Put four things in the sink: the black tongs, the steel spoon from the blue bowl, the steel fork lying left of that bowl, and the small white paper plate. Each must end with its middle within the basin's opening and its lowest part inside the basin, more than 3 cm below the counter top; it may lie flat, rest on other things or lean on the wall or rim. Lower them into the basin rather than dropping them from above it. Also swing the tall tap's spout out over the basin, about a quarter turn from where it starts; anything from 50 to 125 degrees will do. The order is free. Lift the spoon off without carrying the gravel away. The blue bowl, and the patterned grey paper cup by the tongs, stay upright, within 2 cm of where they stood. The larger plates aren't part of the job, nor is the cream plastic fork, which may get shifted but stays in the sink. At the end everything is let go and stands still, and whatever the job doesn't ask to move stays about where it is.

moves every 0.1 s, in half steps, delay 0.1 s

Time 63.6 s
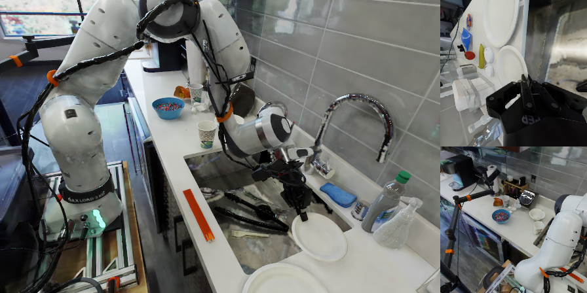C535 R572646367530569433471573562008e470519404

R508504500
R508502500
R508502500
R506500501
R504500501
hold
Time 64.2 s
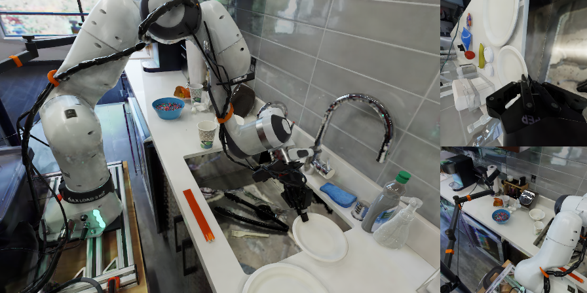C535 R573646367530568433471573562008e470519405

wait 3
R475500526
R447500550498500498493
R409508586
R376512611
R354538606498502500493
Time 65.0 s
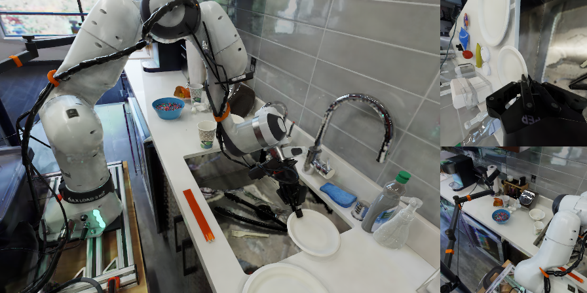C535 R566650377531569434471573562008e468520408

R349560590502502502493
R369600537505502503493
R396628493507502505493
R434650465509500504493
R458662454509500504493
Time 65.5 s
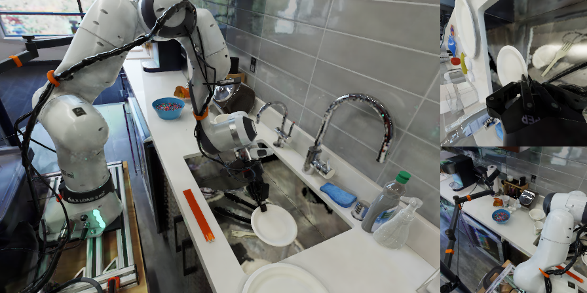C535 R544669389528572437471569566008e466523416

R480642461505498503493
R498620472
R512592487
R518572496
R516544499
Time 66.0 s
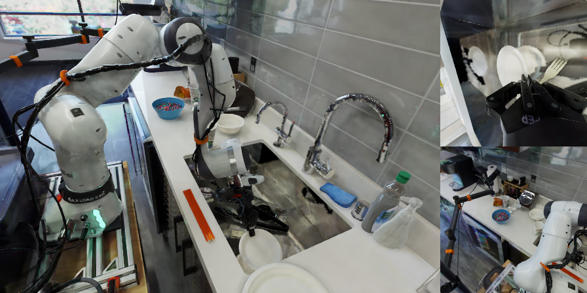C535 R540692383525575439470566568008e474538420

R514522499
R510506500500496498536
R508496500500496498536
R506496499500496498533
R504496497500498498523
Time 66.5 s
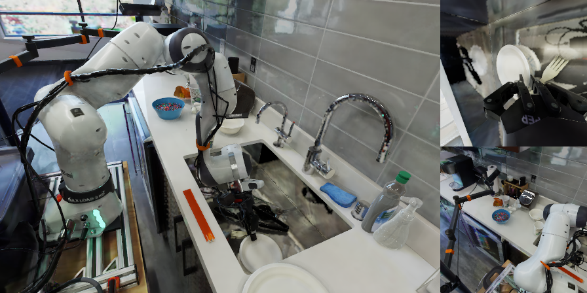C535 R542695384527574439469567568030e475543422

R501496496500498500514
R499496496500500500505
hold
hold
hold
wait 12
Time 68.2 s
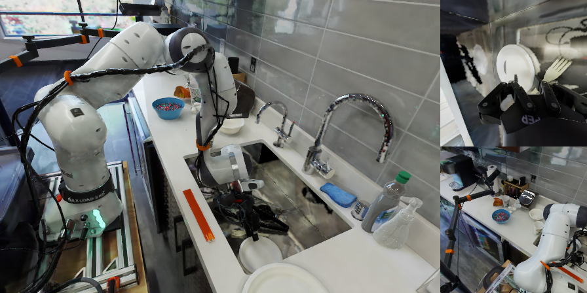C535 R542695383527574439469567568044e475543422

hold
hold
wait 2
R499470513500498502500
R497438525500496502500
R508388537504486509500
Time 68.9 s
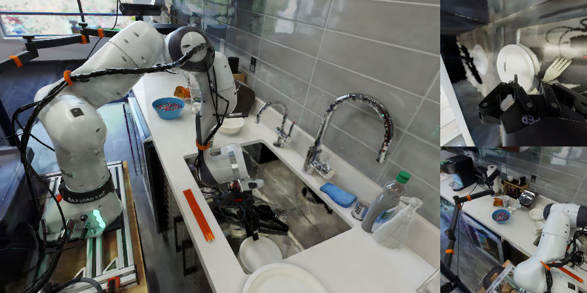C535 R542693384528575439469567568044e474538420

R513348544505478515500
R526318538506468521500
R534304528507462525500
R542304518510454529500
R548310513510450529500
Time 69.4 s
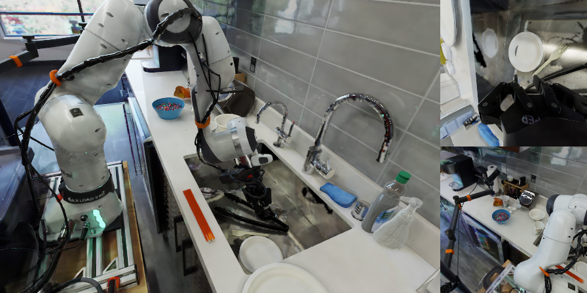C535 R551664393532581450450559563044e466519409

R553316511510446529505
R557322517510442527505
R560328522509440525505
R563332526508438521500
R567336527508436517500
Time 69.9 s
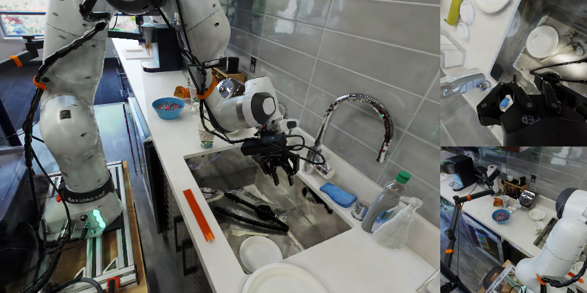C535 R565627396536589472421545541051e453502390

R574336530507434515500
R580338532506434511500
R583340538506434509500
R589344543506434507500
R594346548505434505500
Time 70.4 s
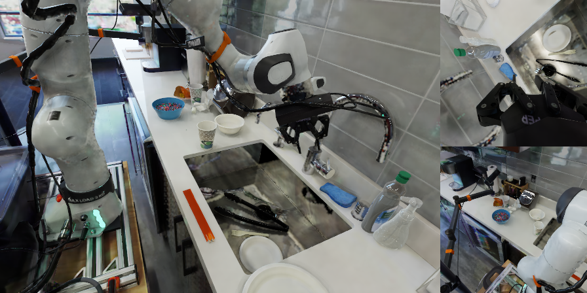C535 R578598400540591490410541512051e445497383

R601350553506432501505
R607354555506432499505
R614364558507432494505
R625376562509432492500
R625404562509438492500
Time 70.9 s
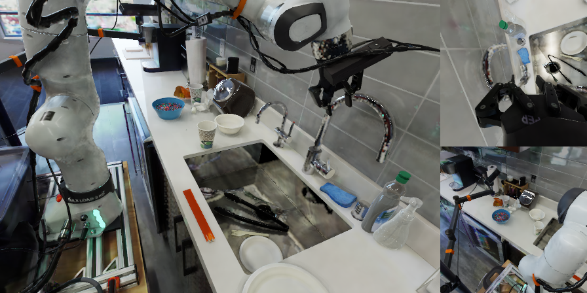C535 R593566407545589509414546477057e447498382

R622426559509446492500
R596464548507462496500
R567492537506476501500
R543508530507486503500
R528512525505490505500
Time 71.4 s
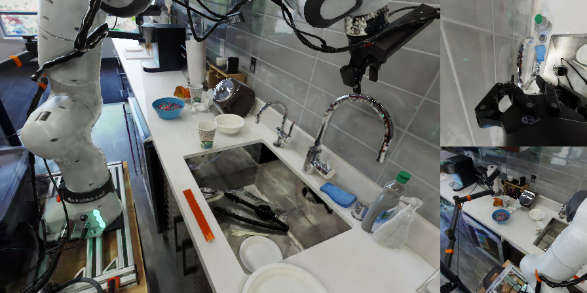C535 R606556411546586520423550460057e457503382

R519510523505492505500
R515508521505492505500
R516506517507494503500
R515500511
R509496504
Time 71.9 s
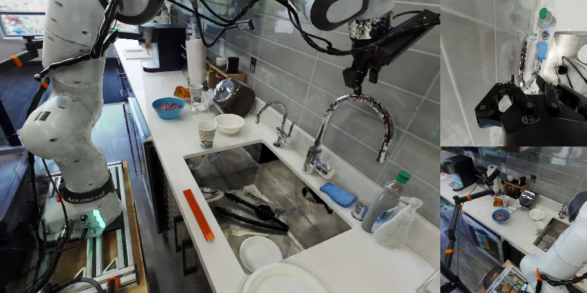C535 R608558414543587523423549459057e461505382

R502494502
R498494500
R496496501
R494500499
R494502499
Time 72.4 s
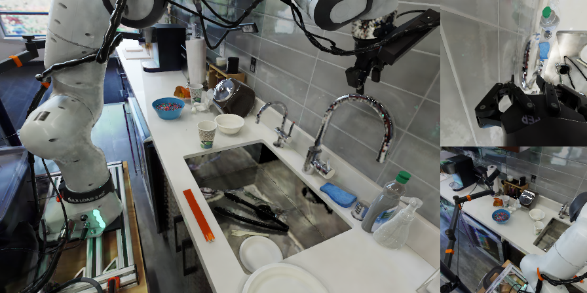C535 R609557414544587524424550459057e462506382

R494502499
R494502499
R494502499
R494502499
R494502499
R494502499
R496500499
R496500499
R496498499
hold
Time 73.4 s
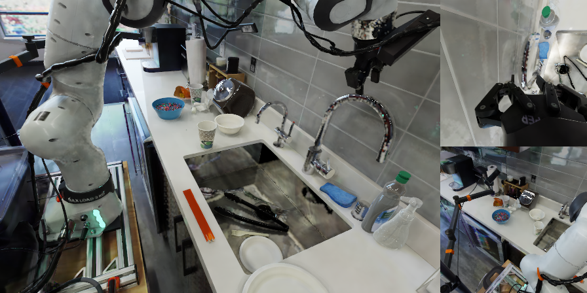C535 R608557414543587524423550459057e462506382

hold
hold
hold
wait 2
R516524507
R529548512
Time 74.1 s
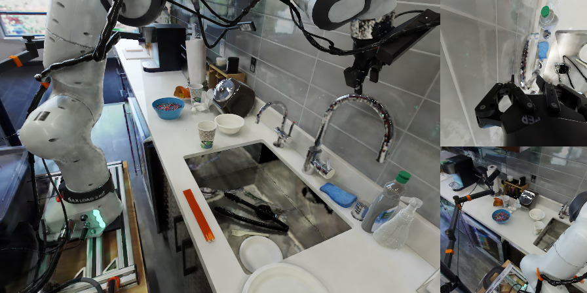C535 R608558414543587524423549459057e462506382

R543572520
R555588528
R557584527
R554570526
R545540519
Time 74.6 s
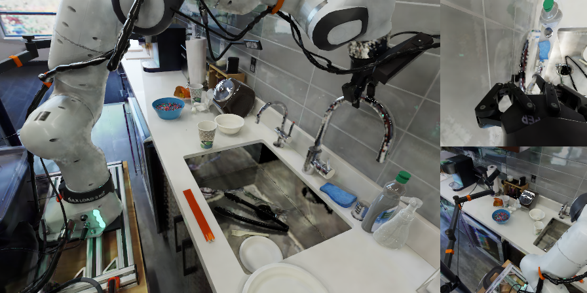C535 R613572417542587524423549459058e466510383

R535516513
R522500506497510496500
R510494500497518496500
R490496492496536499494
R470498482493550504494
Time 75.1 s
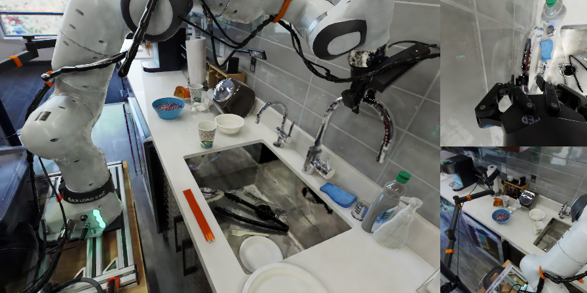C535 R614574418544587522420549465056e467510385

R442500477493566506489
R421500475493578507493
R404502481496584509500
R394506489496586509500
R392506502498588511500
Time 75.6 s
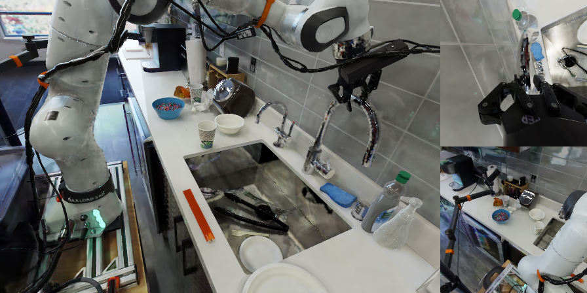C535 R603573414545589497411545509044e459505389

R390506510499588513500
R393506524500588512500
R401506535500588510500
R411506545500588508500
R421506551500590508500
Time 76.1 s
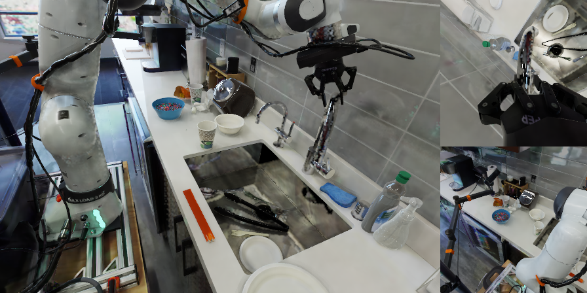C535 R586573418533592480424539552044e452502393

R437506552499584506500
R453506549497578507500
R475504538495562503500
R490504533495550503500
R501502522494532501500
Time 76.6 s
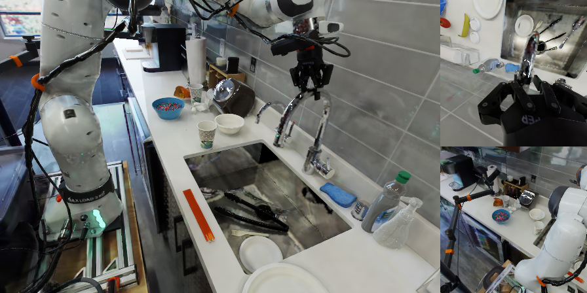C535 R575573427518594471451534580044e452503397

R508502517496520501500
R509502513496512501500
R509502513496508501500
R509500513496506501500
R509500513496506501500
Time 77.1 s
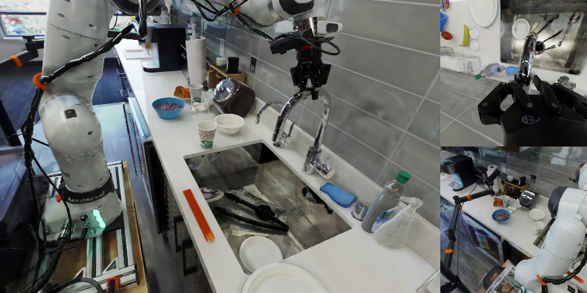C535 R575574427516594469457534583044e454505399

R509500513
R511500512
R511498512
R508498509
R505496503
